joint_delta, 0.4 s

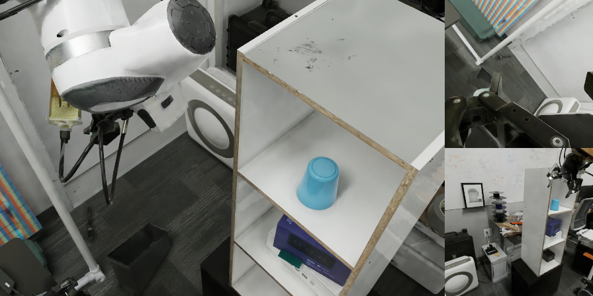R joints -4 -20 7 -134 43 101 21, 397 187 191, -17 65 -75, 60 67 44, 88. Camera 197 -353 745, 43 46 -78, 73 -68 0

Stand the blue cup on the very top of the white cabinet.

R393567418405792543505500
